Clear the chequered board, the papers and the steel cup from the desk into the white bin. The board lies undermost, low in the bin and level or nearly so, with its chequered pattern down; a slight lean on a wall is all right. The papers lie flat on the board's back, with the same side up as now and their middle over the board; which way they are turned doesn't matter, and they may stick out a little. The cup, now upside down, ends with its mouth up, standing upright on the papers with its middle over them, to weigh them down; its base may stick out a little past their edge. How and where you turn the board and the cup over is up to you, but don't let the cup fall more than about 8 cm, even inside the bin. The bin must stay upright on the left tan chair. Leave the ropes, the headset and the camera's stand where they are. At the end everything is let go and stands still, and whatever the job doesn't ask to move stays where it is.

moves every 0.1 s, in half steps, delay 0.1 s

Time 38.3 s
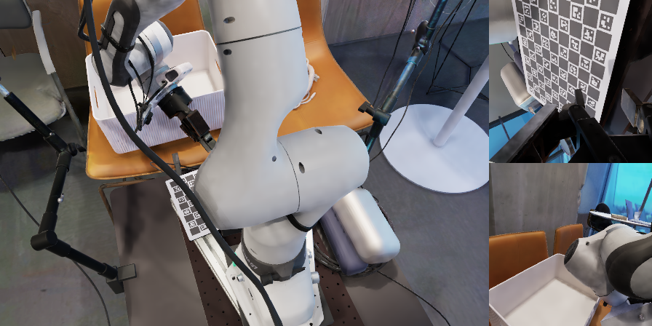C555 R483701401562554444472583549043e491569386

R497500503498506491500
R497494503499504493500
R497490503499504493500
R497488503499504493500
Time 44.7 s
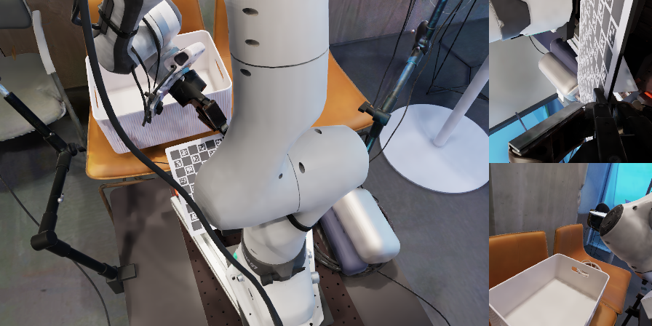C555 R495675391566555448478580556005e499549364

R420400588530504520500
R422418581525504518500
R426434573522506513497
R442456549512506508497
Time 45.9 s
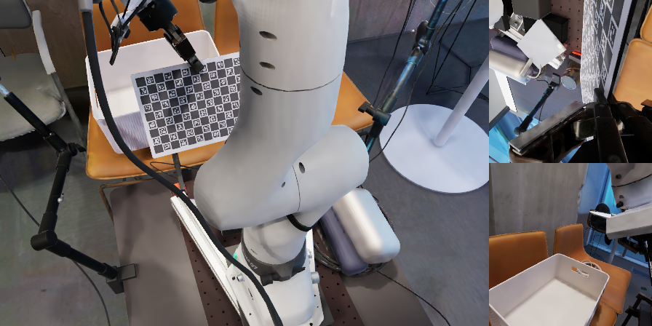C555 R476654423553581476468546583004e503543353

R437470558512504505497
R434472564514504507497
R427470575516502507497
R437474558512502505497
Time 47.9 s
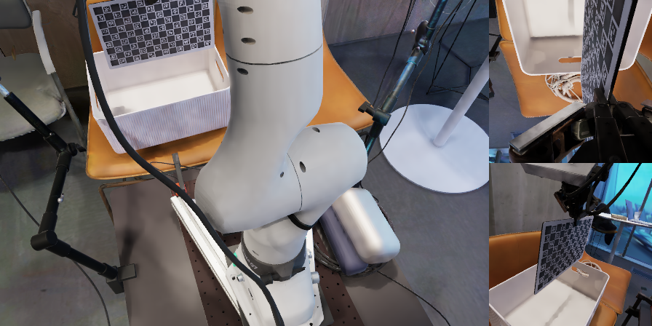C555 R445642473536590523466490593004e495552367

R451506557512506505497
R456510550510504505497
R461510546508504504497
R464510541508504504497
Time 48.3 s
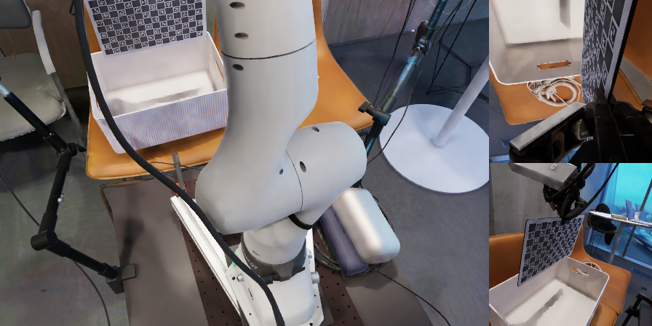C555 R442644480534589529466483593004e493554370

R467508536507504502497
R469506531505504503497
R471502527504506502497
R474502525504506502497
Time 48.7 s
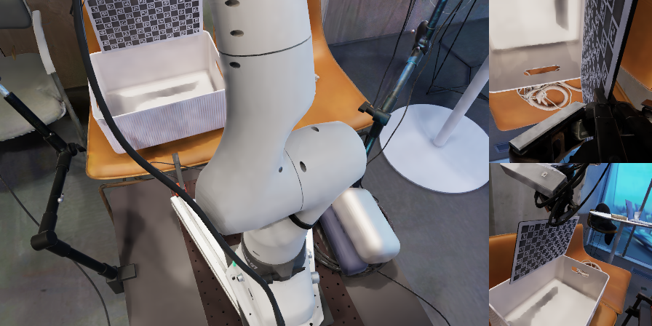C555 R439646484533589533467478592004e491556372

R474502525504506502497
R474502525
R477500519
R479498515
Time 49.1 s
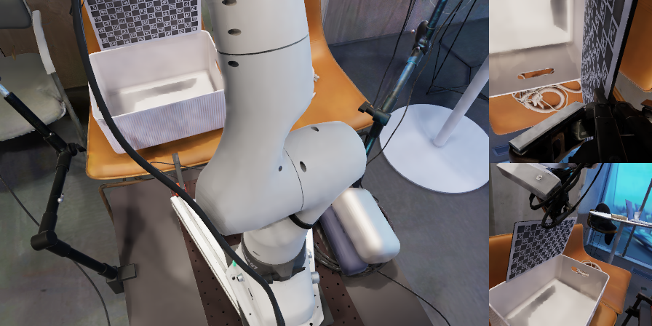C555 R438647486532588535468476592004e491557374

R481496511
R481496508
R482494507
R484494506
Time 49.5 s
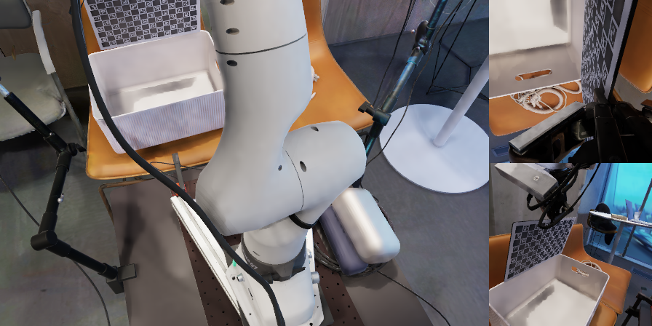C555 R437647488532588535468475591004e490558374

R490494503
R494494500
R499496498
R502498496
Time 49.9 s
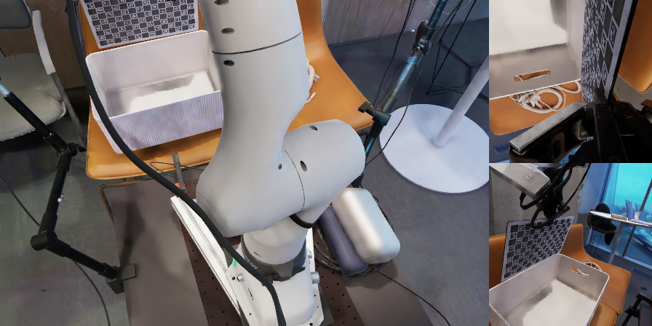C555 R435647489533588535469475592004e488560375

R502500496
R502500496
R502500496
hold
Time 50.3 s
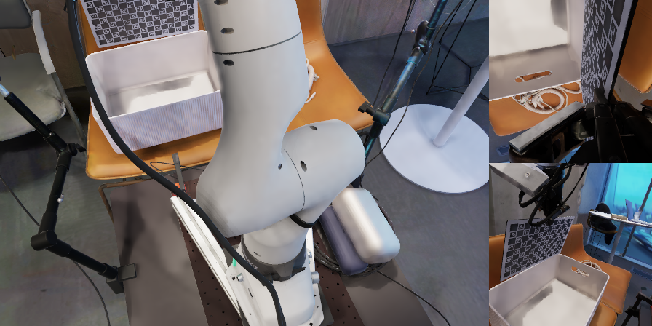C555 R435646488533588534470476592004e488560376

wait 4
R502530493504498499497
R502558487508498501497
R501576486511498501497
R501590486517498501497
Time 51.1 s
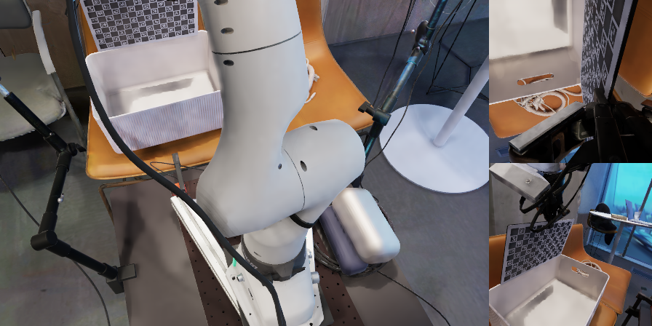C555 R435651487532588534470476592004e488560376

R501594486520498502497
R501588489518498503497
R500590487518500503497
R500590487518500503497
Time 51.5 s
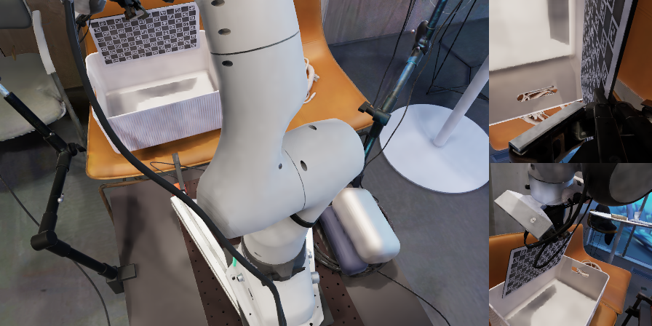C555 R436664485532586539469471591004e487561376

R498584488518500503497
R495588488517498504497
R492592491517498504497
R492580494515498506497
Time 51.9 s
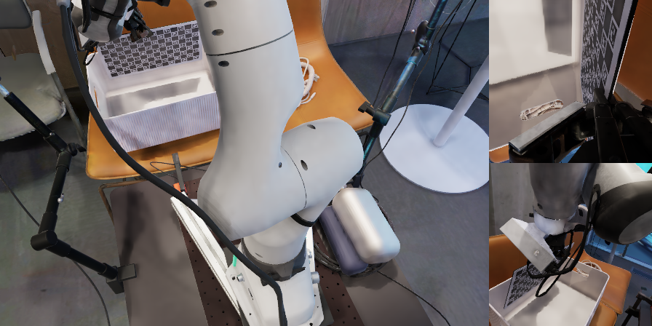C555 R437677483532584544470465589004e485563377

R492582499512498505497
R488584505510498505497
R488574507508498504497e463538512
R486562509505498503497e462536508
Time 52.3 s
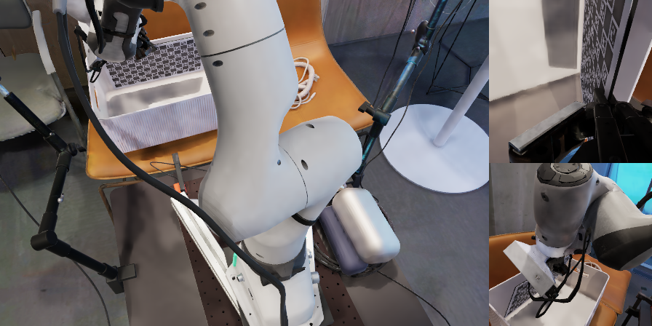C555 R437689482531583546470462588004e482567380

R485544510496498501526
R481528508483498501526
R481524505472496500540
R487528503467496499535
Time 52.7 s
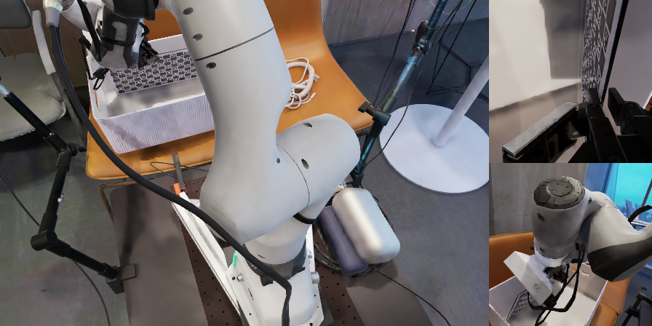C555 R437695482532584543470466589021e479571381

R492540499463496500537
R493550495460496499528
R495556494460496499530
R495556494460496499521
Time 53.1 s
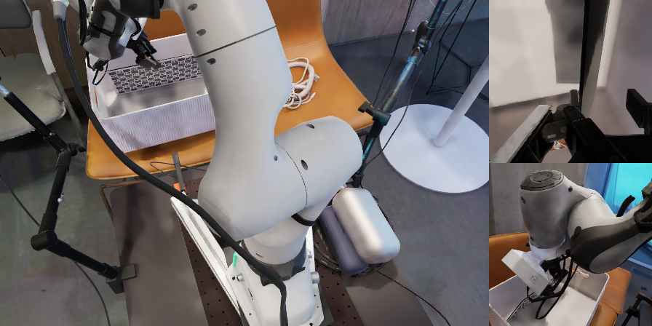C555 R437698481533590528469482593057e480574385

R494558490467496501517
R494558487473496505508
R495558478482498507506
R498556473488498507500
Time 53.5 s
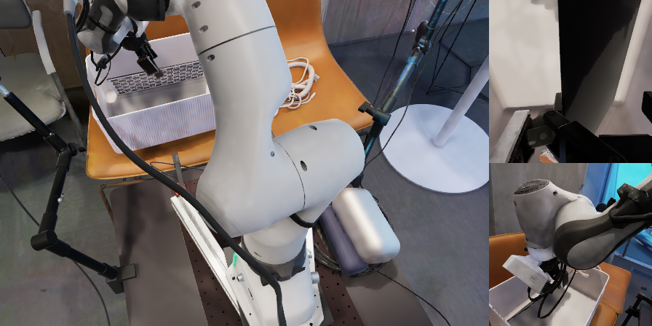C555 R438704479533593514468497595079e481580389

R498554470492498509500
R499554464493498511500
R499556462495498512500
R501556460496500514500
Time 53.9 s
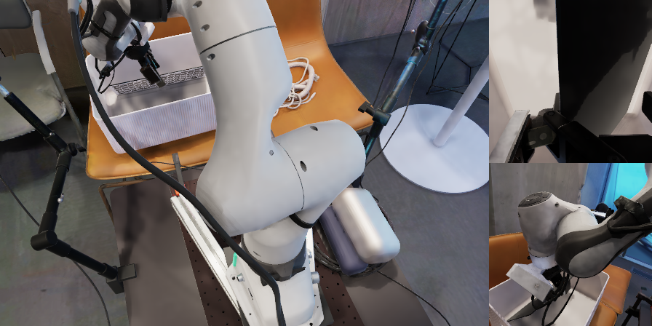C555 R440710475532594510467501594079e482581391

R501558460497500515500
R499558462497502518500
R497558463496502519500
R496556464495502522500
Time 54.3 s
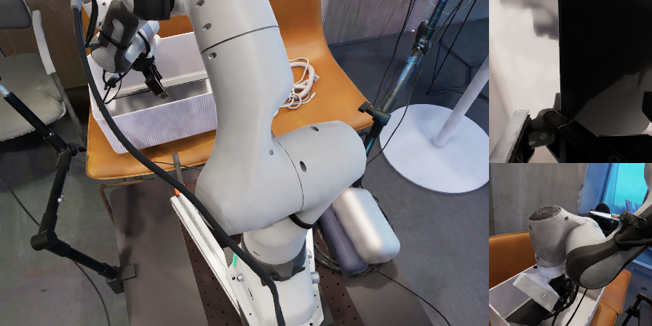C555 R441718470528596509466501594080e483582392

R493558467495502522500
R491558468494502524500e520512517
R491542476494502518500
R491538476494500515500
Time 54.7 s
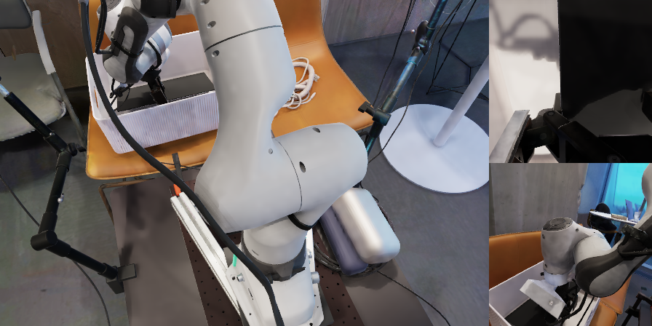C555 R441725466520598506467501594080e485583394

R492534481496500511500
R492534481495500510500
R492532481495498510500
R492534475494498508500
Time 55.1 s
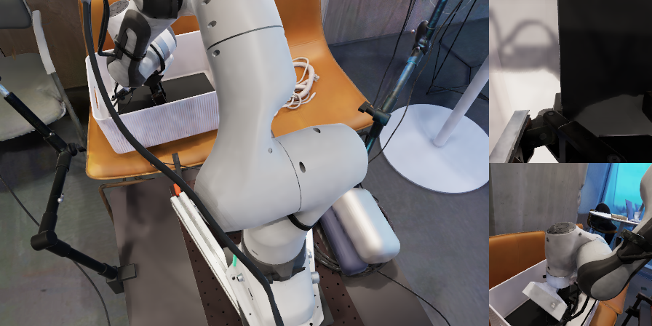C555 R441728465517598505468501595080e486584394

R492536472492498506500
R494540468491498505500
R495542463490498503500
R495546460487498503500
R495546460487498503500
R495546460488498505500
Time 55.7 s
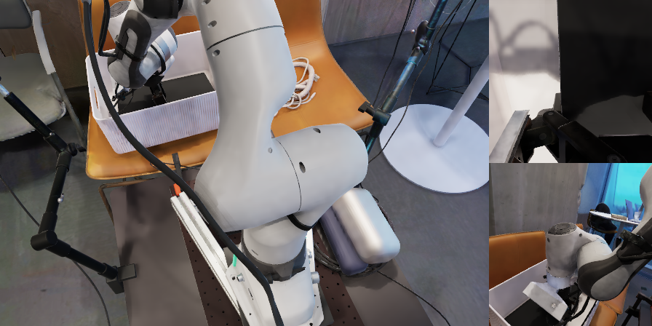C555 R441728465516599505468501595080e486584395

R495544460490498503500
R495544460490498503500
R495544460490498503500
R495544460490498503500
R495544460490498503500
R495544460490498503500
R495544460490498503500
R495544460490498503500
R495544460490498503500
R495544460490498503500
R495544460490498503500
R495544460490498503500
R500500500500500500500
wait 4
R500500497500500500506
R500500497500500500506
R500500497500500500506
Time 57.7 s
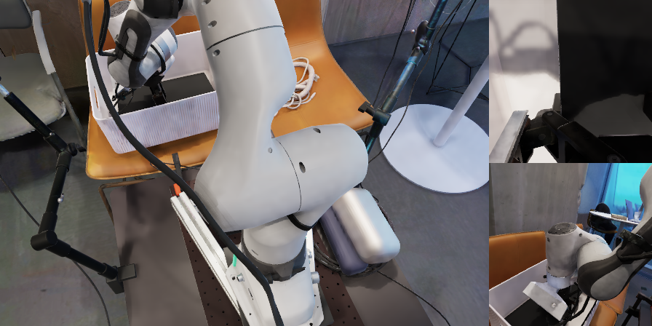C555 R441728465516599504468501595086e486584395

R500502497
R502506496
R500510494
R502514493
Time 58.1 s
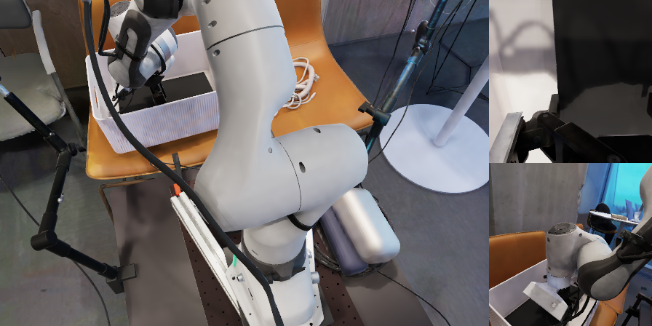C555 R442728464516599504468501595087e486584395

R501520492
R502524490
R502524490
R501524489
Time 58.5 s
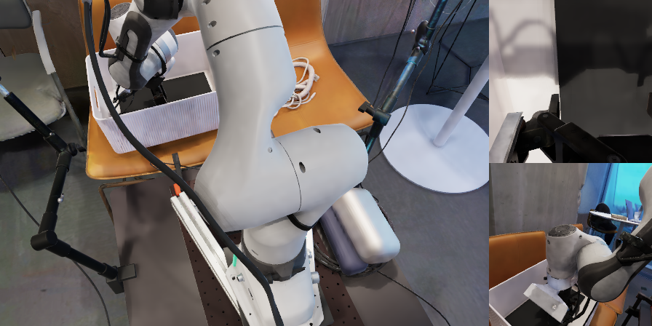C555 R442730464517599503468502595087e486584395

R499522490
R501520489
R502516487
R502512490
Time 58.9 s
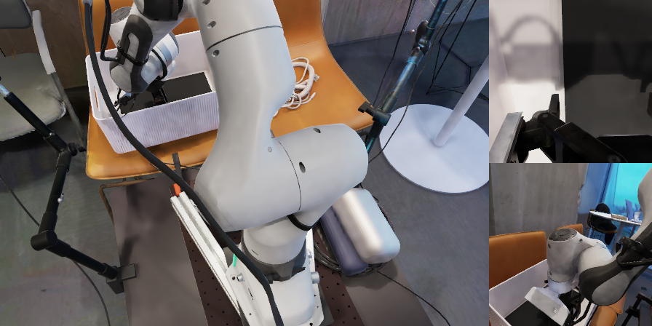C555 R442732462517599503467503595087e486585395

R500510494
R500506497
R500506500
R500506500
R500506500
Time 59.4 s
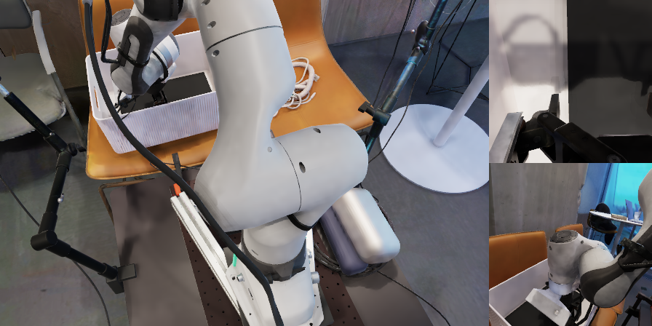C555 R443733461517599503468503595087e486585395

R502504499
R502504499
hold
hold
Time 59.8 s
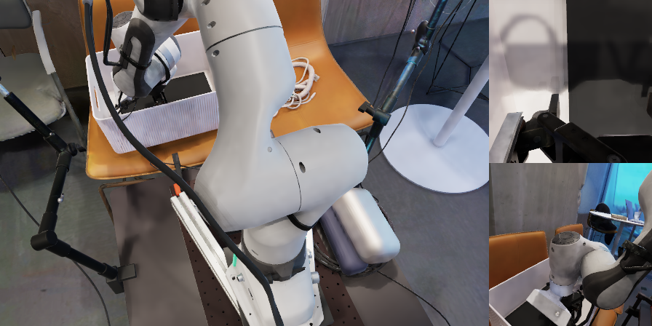C555 R443734461516599504468501595087e486585395

hold
hold
R502452496487510498500
R504406492476520497500
R510364484462530495500
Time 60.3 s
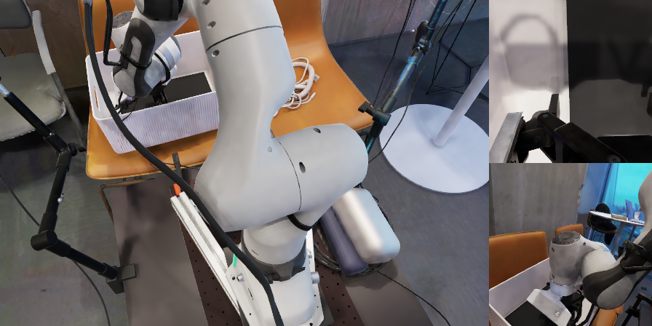C555 R443732461517599503470503595087e487584395

R515336477456532498500
R527332464453530500500
R540342451450530503500
R555360435449530504493
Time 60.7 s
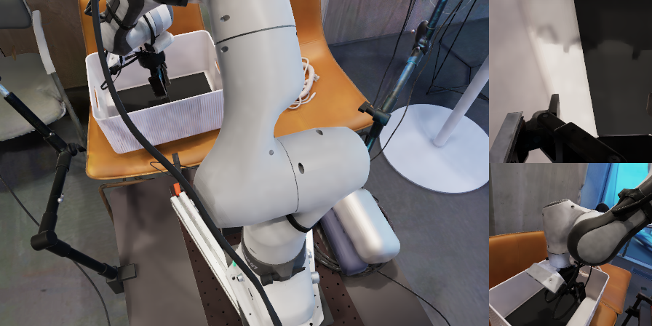C555 R447711459520596483489520597087e492577393

R563374426450530506493
R563400426454528507488
R559418427460524508493
R556430427462520508494
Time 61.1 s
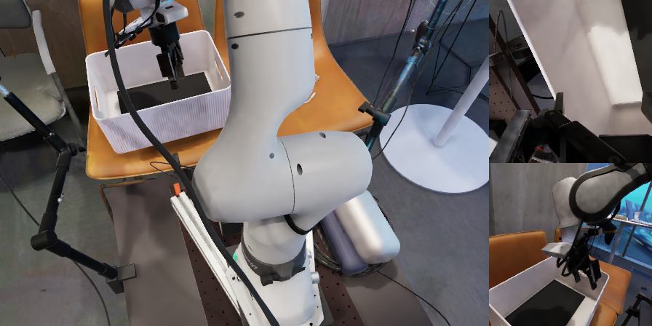C555 R459695451517590460507539592075e499570390

R533450440471512509500
R534456438472512510492
R538456434471514509493
R550454426468518509495
